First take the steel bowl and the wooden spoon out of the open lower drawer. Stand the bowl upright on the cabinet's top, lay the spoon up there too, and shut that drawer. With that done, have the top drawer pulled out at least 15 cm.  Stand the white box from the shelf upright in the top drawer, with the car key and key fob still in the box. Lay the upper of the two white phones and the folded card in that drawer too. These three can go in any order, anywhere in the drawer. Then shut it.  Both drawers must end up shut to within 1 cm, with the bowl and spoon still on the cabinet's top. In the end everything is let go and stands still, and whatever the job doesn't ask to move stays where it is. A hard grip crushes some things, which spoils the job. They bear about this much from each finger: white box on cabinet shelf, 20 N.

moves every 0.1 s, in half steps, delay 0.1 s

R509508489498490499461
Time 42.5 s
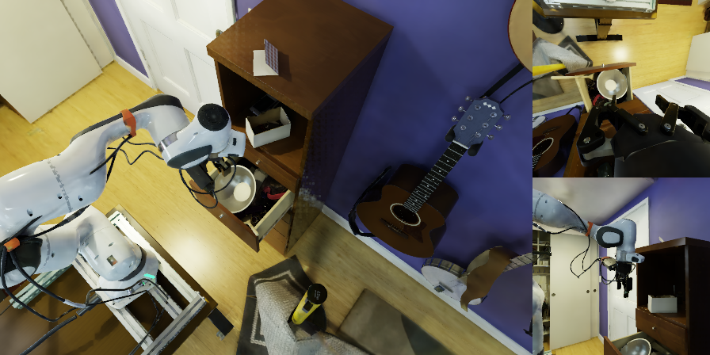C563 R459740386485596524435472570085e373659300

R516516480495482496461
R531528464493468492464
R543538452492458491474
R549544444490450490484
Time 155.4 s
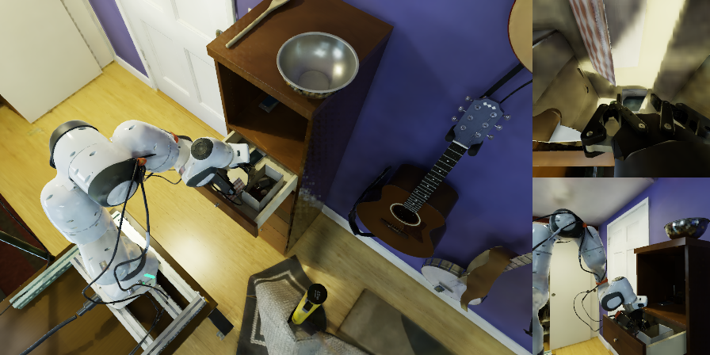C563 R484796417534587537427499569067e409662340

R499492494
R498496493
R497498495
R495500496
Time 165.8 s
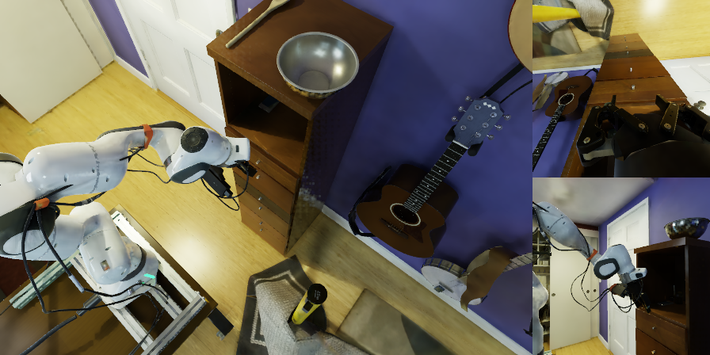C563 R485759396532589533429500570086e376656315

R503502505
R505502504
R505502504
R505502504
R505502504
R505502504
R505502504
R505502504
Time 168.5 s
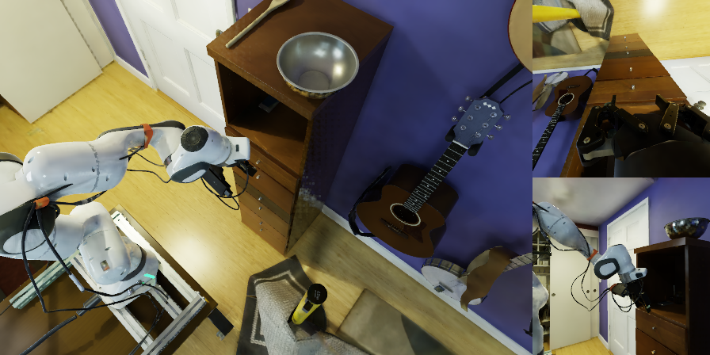C563 R485759396532589532429500570086e376656315

done
